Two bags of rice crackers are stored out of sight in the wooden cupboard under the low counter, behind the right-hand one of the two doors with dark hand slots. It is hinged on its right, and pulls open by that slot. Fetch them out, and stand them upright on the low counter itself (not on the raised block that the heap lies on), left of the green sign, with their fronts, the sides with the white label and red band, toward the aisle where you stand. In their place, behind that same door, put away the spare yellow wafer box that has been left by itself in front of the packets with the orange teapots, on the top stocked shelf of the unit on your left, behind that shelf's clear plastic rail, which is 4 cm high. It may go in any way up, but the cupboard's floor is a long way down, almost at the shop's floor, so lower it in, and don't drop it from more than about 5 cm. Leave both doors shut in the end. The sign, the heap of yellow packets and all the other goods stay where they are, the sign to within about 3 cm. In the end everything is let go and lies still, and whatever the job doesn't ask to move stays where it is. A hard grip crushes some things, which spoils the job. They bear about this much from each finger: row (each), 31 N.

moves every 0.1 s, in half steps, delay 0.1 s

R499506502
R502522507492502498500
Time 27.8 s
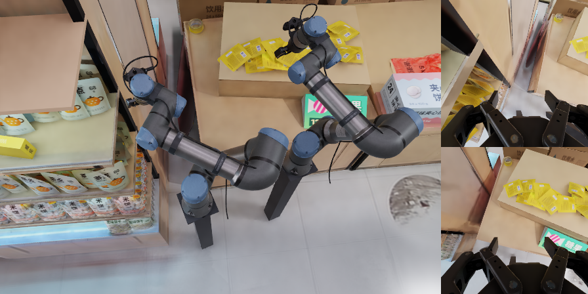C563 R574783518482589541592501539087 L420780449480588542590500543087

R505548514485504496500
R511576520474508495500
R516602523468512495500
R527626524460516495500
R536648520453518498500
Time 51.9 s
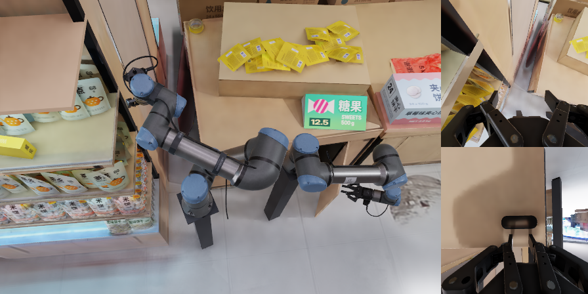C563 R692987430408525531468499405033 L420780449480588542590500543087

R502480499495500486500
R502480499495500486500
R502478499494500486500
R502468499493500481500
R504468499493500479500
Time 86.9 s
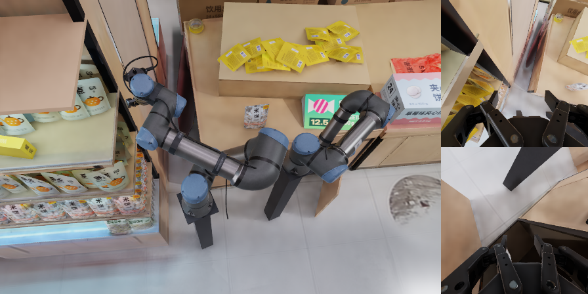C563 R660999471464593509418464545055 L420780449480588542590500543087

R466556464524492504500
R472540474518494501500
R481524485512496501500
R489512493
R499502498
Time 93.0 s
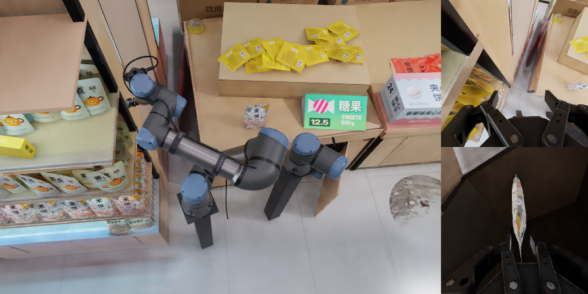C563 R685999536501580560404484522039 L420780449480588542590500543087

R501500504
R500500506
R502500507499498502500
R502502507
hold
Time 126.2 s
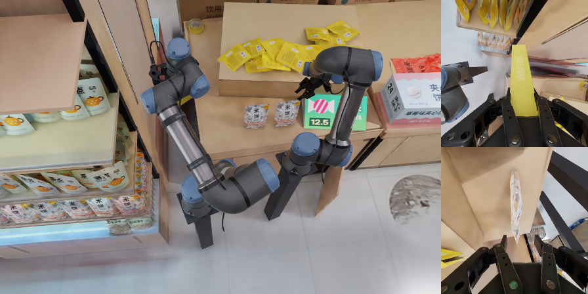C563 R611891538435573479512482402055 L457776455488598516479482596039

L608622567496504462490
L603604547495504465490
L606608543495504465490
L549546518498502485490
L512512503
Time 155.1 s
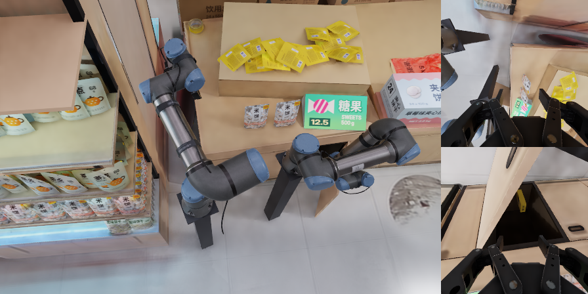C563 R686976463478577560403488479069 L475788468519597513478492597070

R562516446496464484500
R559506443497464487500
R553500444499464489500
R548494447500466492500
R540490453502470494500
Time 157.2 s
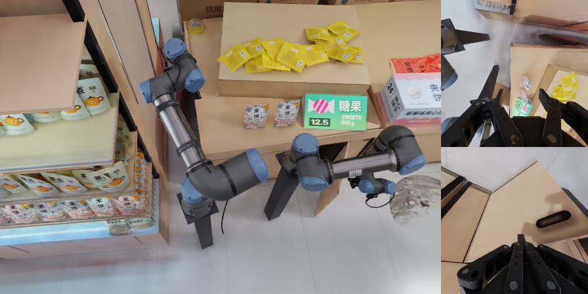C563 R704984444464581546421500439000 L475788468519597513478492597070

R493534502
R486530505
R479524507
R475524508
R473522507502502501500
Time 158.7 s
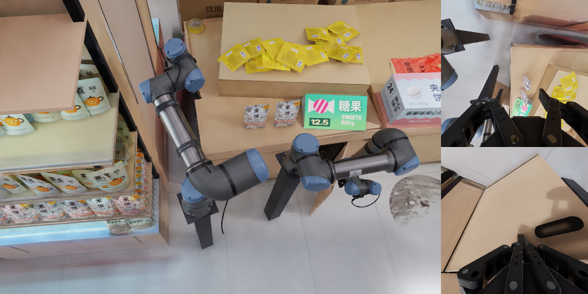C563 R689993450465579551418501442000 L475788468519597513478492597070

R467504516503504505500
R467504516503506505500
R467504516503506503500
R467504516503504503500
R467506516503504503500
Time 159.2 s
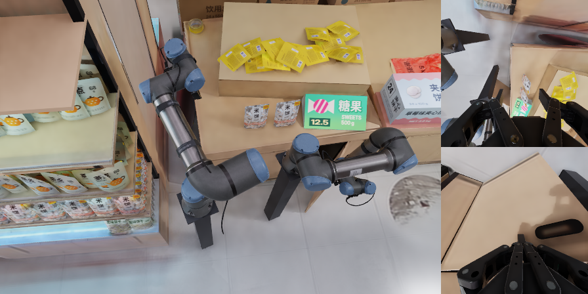C563 R683994453465577553416500445000 L475788468519597513478492597070

R467506516503504503500
R469504514
R471504517503504503500
R472504519503504503500
R469506521503506503500
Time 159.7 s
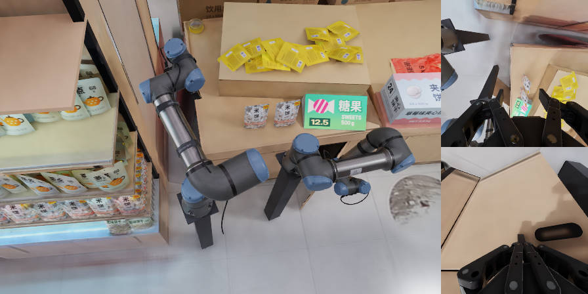C563 R677995457466575557415501448000 L475788468519597513478492597070

R469504521503504503500
R469504521503504505500
R469504521503504503500
R469506521503504503500
R472506519503504503500
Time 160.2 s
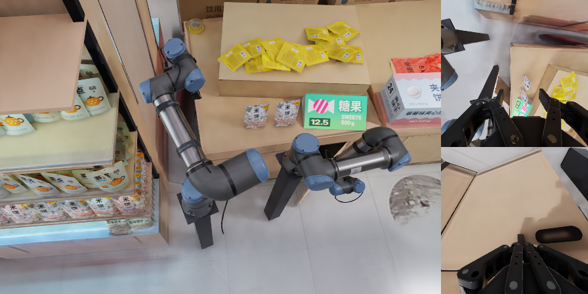C563 R671995462467573560413501451000 L475788468519597513478492597070

R474504520503504503500
R477504523503504503500
R475504524503504503500
R475506524503504503500
R475506524504506501500
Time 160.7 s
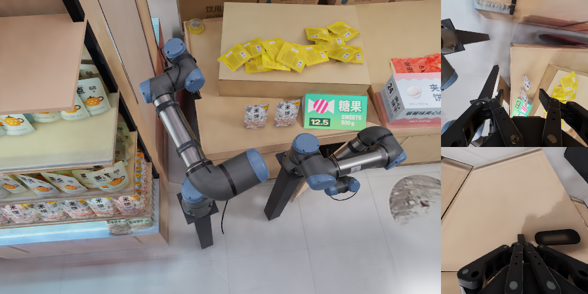C563 R666996467467571563411500454000 L475788468519597513478492597070

R477506525503506503500
R477504525
R479504523501504502500
R479504525504504501500
R481506526504504501500
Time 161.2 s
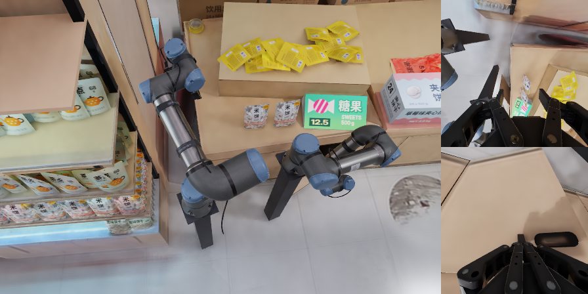C563 R661997473469569566410500457000 L475788468519597513478492597070

R480506528503504503500
R480506528503504503500
R480504528503504503500
R480504528504504501500
R480504528504504501500
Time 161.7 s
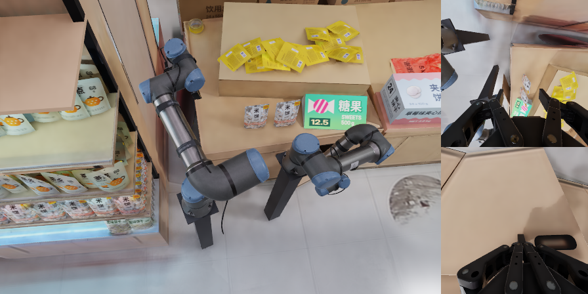C563 R657998479470566569408500460000 L475788468519597513478492597070

R482506526504504501500
R484504527503504503500
R486504527
R486504527501504502500
R487504524502504501500
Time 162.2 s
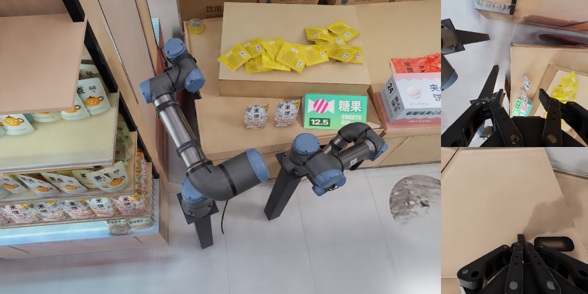C563 R654998486472564571407500463000 L475788468519597513478492597070

R488504520
R489504518502504501500
R491504518
R491504516501504502500
R492504514
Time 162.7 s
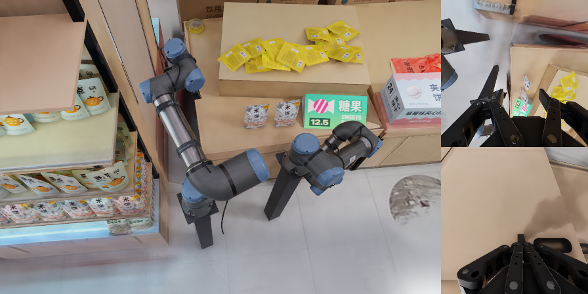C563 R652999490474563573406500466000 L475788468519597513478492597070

R492504512
R493502511502502501500
R495502509
R496502507
R496502507
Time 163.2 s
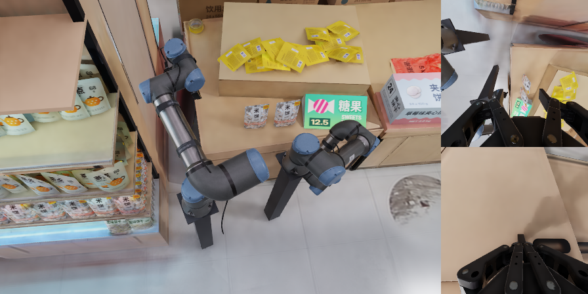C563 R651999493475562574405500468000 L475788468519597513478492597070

R496502507
R496502507
R496502507500502500500
R496502505
R496502505
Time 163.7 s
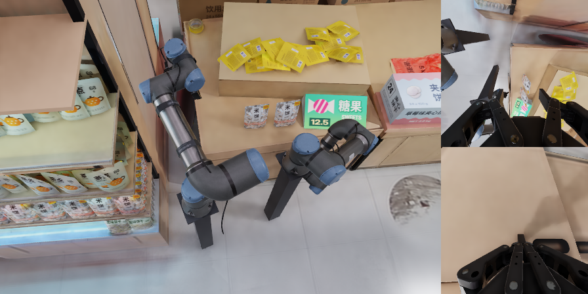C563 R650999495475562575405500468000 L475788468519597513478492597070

R497502503
R497502503
R497502503
R496502505500502500500
R496502505
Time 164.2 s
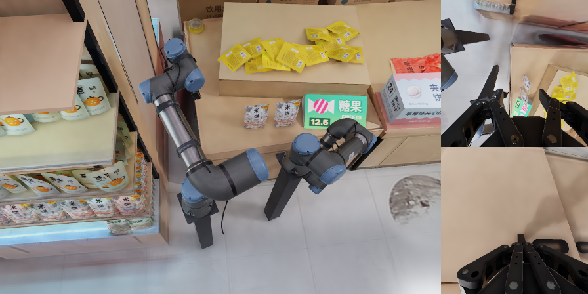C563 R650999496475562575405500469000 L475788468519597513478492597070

R496502505
R497502503
R497502503
R497502503
hold
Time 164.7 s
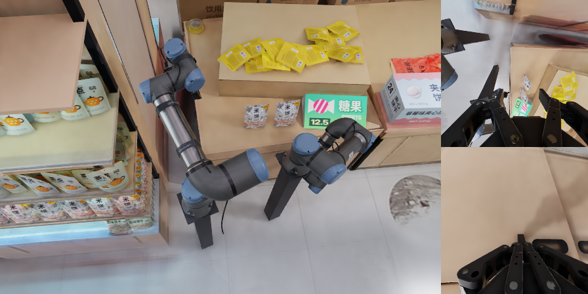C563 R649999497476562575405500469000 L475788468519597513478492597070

hold
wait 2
R499502502
R499500504
R498500506
R498500506
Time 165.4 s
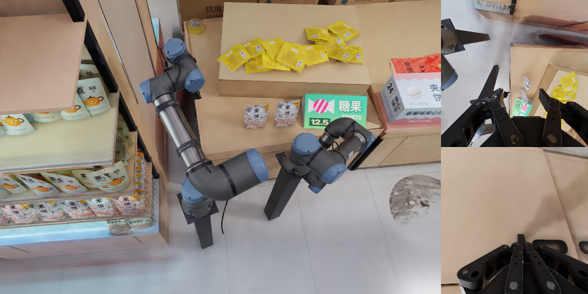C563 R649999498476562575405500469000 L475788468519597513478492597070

hold
R501500504
R501500504
R500500506
R500500506
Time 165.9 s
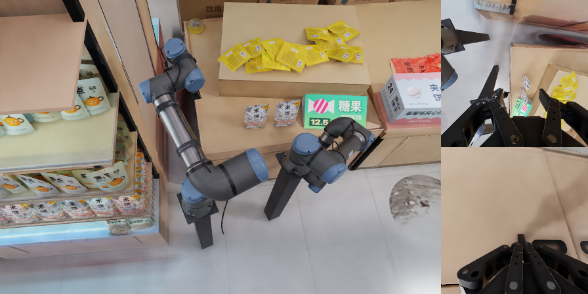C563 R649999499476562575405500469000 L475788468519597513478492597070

R501498504
R499498502
hold
hold
hold
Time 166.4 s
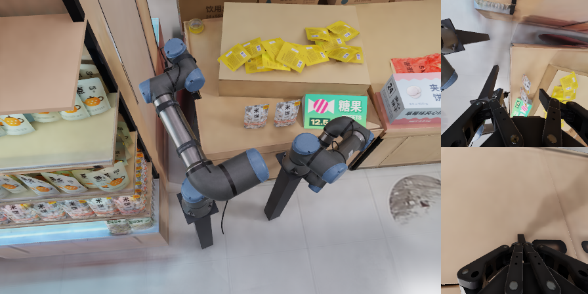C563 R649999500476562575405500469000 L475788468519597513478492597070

hold
R503494490500502500525
R503488480500502500525
R505482472500502500523
R505482474500500500510
R506484477
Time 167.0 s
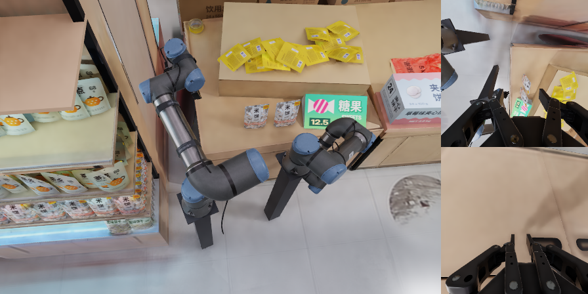C563 R649997496476562575405500470025 L475788468519597513478492597070

R506484477500500500525
R507482475500500500525
R505482472500500500524
R505482472500500500511
R504484476
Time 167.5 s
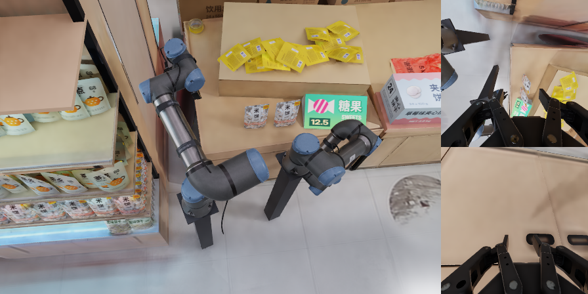C563 R650993490476562575405500470050 L475788468519597513478492597070

R504490486
R503498497
hold
hold
hold
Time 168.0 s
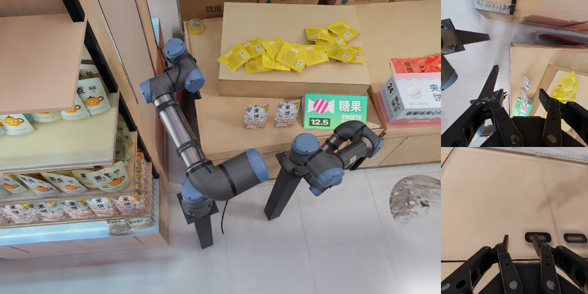C563 R651992488476562575405500470049 L475788468519597513478492597070

hold
hold
hold
hold
hold
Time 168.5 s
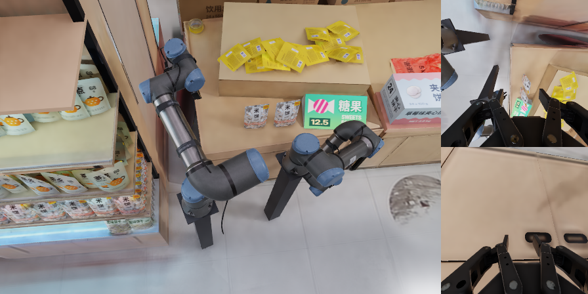C563 R651992488476562575405500470049 L475788468519597513478492597070

hold
hold
hold
hold
hold
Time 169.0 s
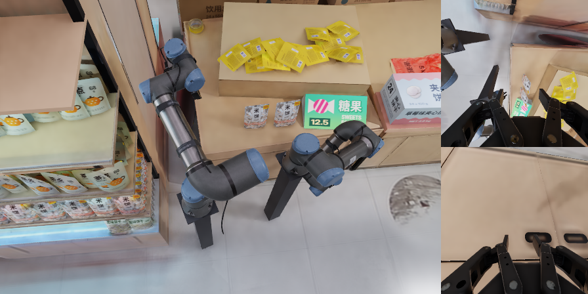C563 R651992488476562575405500470049 L475788468519597513478492597070

done
